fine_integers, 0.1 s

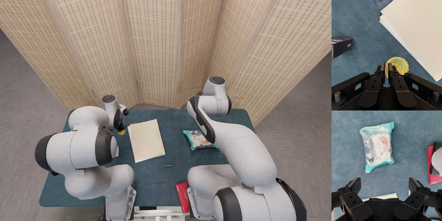R 322 -249 323, -3 0 -100, -100 -2 3, 85. L 377 285 144, -3 5 -100, -49 -87 -3, 5. Camera -170 -10 1159, 57 -2 -82, -3 -100 1
32181,-24856,32333,22233,-21822,-341,8491,37706,28473,14443,-29977,7766,599,540

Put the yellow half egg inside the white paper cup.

32179,-24857,32332,22232,-21822,-342,8490,37987,30315,14705,-30140,6905,797,0
